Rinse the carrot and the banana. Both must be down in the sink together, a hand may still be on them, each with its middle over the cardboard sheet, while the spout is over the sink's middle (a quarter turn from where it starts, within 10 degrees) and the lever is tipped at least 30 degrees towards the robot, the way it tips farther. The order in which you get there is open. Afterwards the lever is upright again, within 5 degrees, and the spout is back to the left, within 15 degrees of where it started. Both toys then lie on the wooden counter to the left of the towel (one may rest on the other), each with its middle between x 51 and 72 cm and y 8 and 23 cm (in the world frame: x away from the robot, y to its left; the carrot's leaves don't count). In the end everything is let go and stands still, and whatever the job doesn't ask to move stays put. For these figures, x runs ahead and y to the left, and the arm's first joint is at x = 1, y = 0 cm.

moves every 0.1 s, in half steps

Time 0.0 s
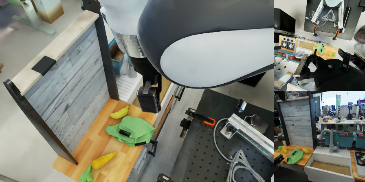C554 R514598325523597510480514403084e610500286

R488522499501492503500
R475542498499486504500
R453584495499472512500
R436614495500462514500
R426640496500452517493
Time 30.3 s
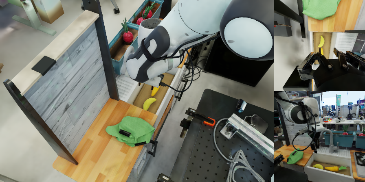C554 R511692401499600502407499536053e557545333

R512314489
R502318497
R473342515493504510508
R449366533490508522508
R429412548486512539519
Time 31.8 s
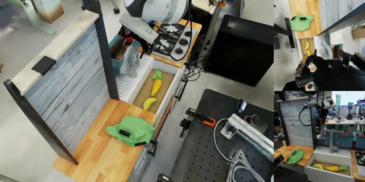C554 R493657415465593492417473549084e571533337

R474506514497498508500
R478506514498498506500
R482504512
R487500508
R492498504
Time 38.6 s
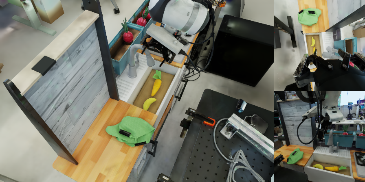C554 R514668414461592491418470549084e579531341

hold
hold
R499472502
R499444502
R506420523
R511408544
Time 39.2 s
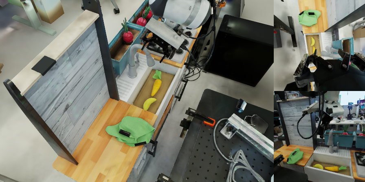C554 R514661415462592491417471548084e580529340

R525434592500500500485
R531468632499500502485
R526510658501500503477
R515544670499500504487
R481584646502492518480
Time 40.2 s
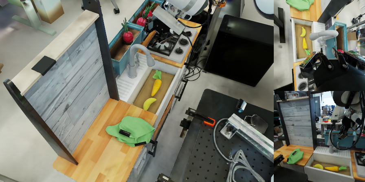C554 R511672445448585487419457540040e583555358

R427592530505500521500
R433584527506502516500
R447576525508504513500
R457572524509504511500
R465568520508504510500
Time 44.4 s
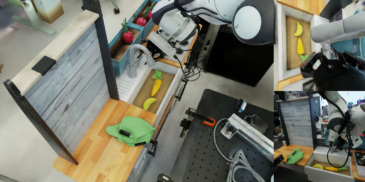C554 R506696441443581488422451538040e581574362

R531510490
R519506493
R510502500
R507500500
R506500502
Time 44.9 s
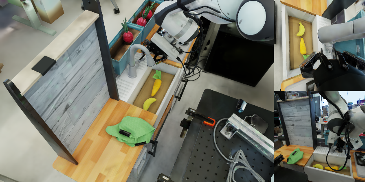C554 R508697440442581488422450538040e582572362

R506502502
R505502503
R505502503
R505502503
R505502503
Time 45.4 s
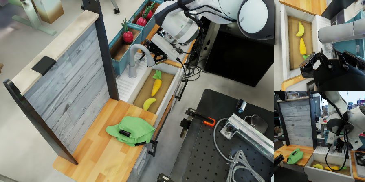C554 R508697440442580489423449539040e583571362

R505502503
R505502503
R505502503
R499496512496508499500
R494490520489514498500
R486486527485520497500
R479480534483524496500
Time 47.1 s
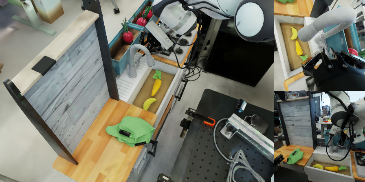C554 R504689448441580492430454555025e581572362

R470510501
R470510501
R471510500
R473504508
R476492518
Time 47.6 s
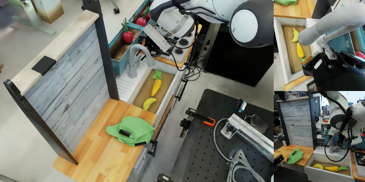C554 R502693444443581488428458556025e580575361

R482478526
R490472529505500503500
R496474524
R502482516
R501492506
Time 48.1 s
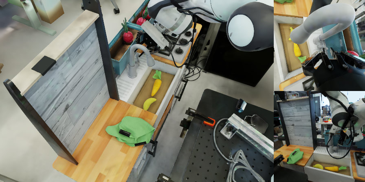C554 R500690448442581490429456554025e579577361

hold
R503502495
R502502494
R502502494
R501500496
R499500494
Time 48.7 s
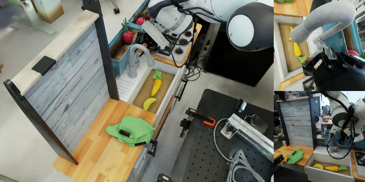C554 R500690448442581490429456555025e579577361

R499498494
R501498496
hold
hold
hold
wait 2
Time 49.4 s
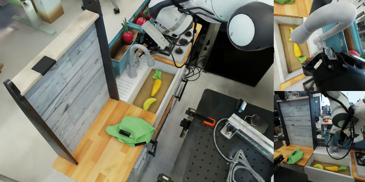C554 R500690448442581489429456555025e579577361

R507478500
R514462500
R524446497
R530438491
R548434475502498489513
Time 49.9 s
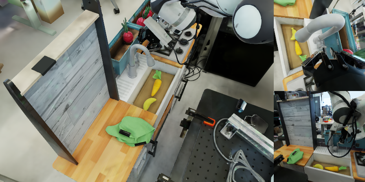C554 R503684448442581490429456554026e580570361

R564436456503494481513
R578438442506492470523
R591440434507492464514
R582450430509494465519
R568458425507498468512
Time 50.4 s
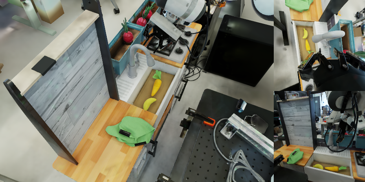C554 R514674440454588488420465548055e581552356

R540474423506502477505
R520488424504504483500
R505494428502506489500
R497496433503506492500
R485494439503508495500
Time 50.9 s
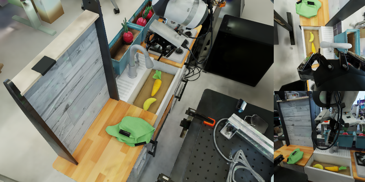C554 R516673425461591488416470546057e579541349

R473492443502508497500
R459490450503508499500
R450488456503508499500
R444488469503508499500
R441488480503510499500
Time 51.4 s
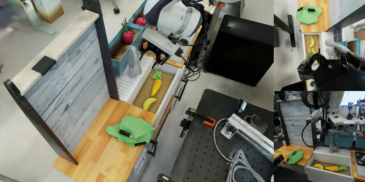C554 R509673415462592488415471545057e576537345

R447490493503510499500
R453492502503510499500
R460492509503510499500
R460492516503510502500
R468494522504508501500
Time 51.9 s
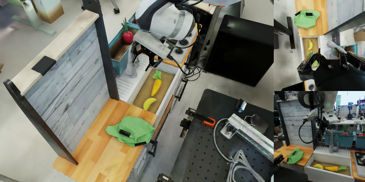C554 R502673411462592488416471545057e574537343

R476494525504508501500
R480496525504508501500
R483498525503508499500
R485498526503508499500
R486498524503508499500
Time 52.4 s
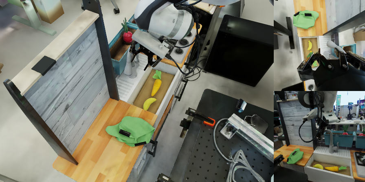C554 R501672412462592489416471546057e573537342

R487502523503506499500
R490506518
R495510511
R498510506
R501508503
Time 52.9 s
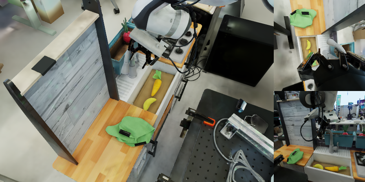C554 R499672414462592491417471548057e572539343

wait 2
R501496498
R501496498
R499496497
R499496497
R499496497
R499496497
R499496497
R501496498
R501496498
R501496498
R501496498
R501496498
R524498482
R549498468
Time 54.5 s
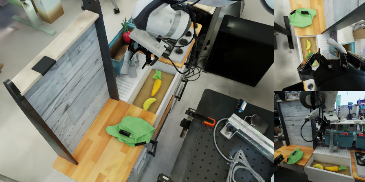C554 R500673414462592491418471548057e571539342

R567514454502504489500
R579526445505508479500
R571550445506514458500
R560568444509520441500
R541598453511520437500
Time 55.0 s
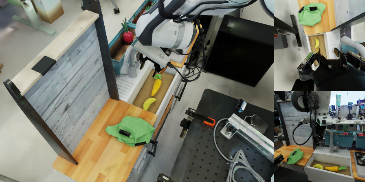C554 R511680406479598494417486554057e567538337

R525624464515518442500
R520648482512512460500
R519662503510506475500
R519650522506502487500
R516632530504500493500
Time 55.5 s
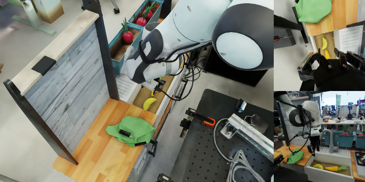C554 R514700399499600498419500559057e553550331

R505600528
R495576521
R490550515
R488532511
R490522508
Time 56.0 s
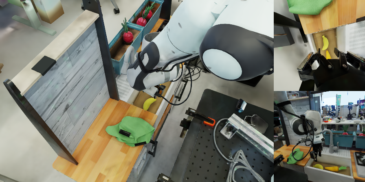C554 R515712402501600500419501558057e551560335

R491516506
R495516504
R498518503
R501518503
R501514503
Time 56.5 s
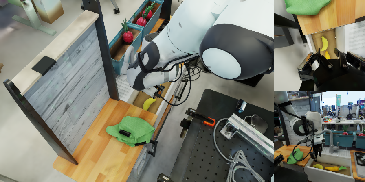C554 R515713402500600499419500559057e552561336

R501508503
hold
hold
hold
hold
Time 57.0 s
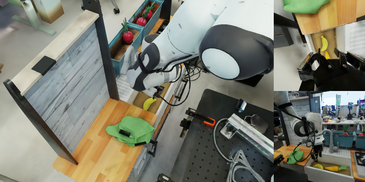C554 R514714403500600500419500559057e552563337

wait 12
R500524500
R496552502
R495580504
R491602506
R488604511
R487598515
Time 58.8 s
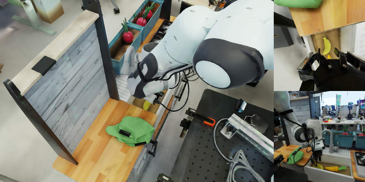C554 R515725401502600499419502558057e551570337

R486582517
R485568519
R483548518
R484532516
R488524514
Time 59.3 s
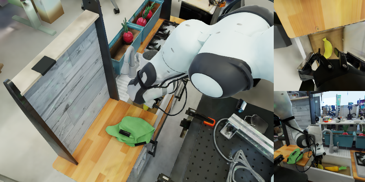C554 R515733402502600500419502558057e550579338

R488518511
R489514509499502504460
R489514509501502503460
R493514507501502503460
R497512505499500502460
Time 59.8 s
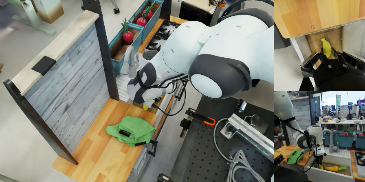C554 R514734403500600500419500559033e551581339

R498508503499500502464
R500506500500500500470
R501506498500498500471
R502506497500498500472
R502506497500498500472
R502506497
R502504497
R502504497
R502504497
R502504497
R502504497
R502504497
R502504497
R502504497
R502504497
R502504497
R502504497
R502480497
R502454497
R505420496
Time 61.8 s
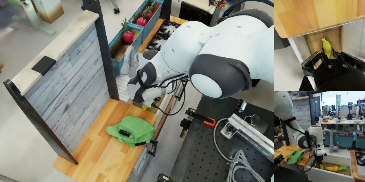C554 R513734404499600500420499559028e551580339

R506388494
R515346488
R524316482
R532296474496498495490
R539288461494498494490
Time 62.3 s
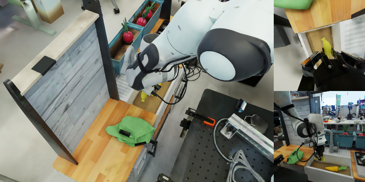C554 R511712408497600503420496559028e552564337

R521306422494496494490
R500328389495492497490
R474380352495490497490
R457424328497488498490
R447458324498488499490
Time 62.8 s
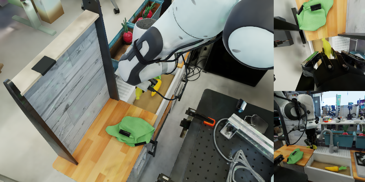C554 R503691391496600502415496553028e553543325

R443476331502488501490
R439480340503488502490
R439480348503488502490
R436476353503488502490
R433474356505488503490
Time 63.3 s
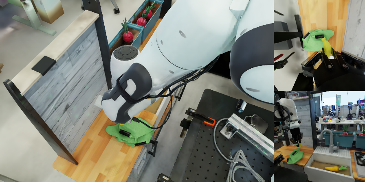C554 R486692362494600503410493544028e548541311

R432474357504490505490
R432476357504490505490
R433486363504488505490
R432494372505488503490
R440522399505490503490
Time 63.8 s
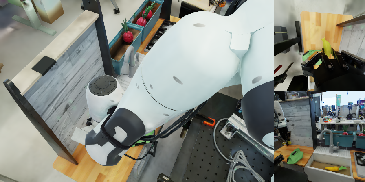C554 R470691335490599503407490534028e544542298

R446550427505494503490
R466568465
R478574493
R490566508
R492556509
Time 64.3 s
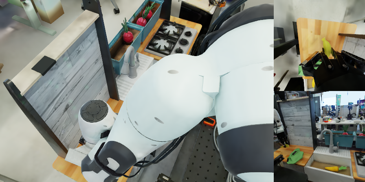C554 R465704327489599505406488531028e538552294

R491542506
R492534504
R493524503
R494518501
R496508502
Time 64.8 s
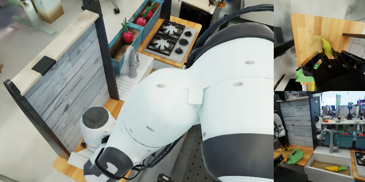C554 R464711328489599505406488531028e536559295

R497498501
R497494501500504500525
R500494500500504500525
R500494500500504500525
R503492499500504500518
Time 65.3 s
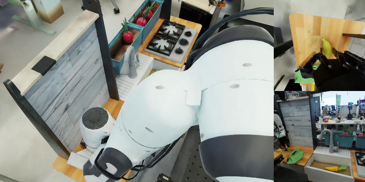C554 R464712328489599505406488532048e536560295

R503490499500504500510
R503490499
R503490499
R503490499
R503492499
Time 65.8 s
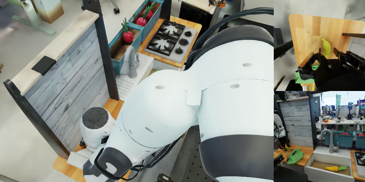C554 R463712328489599505407488533053e536560295

R503492499
R503492499
R504494498
R506496499
R508498498
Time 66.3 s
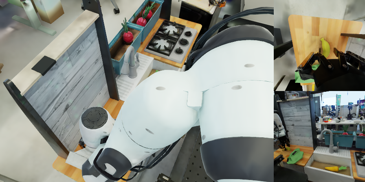C554 R463711328488599506407487533053e536560295

R508500498
R507500500
hold
hold
hold
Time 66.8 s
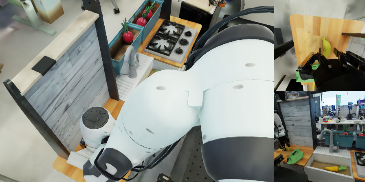C554 R464711328489599506407488533053e536558295

hold
R498474499
R498448499
R508408498
R517378497
R545374526
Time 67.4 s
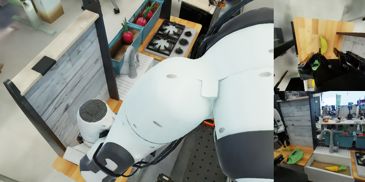C554 R463702329488599506407487533053e538552293

R570378557496500495500
R594418597496498492500
R606454625496498492500
R608482641494498494500
R604498646494498494500
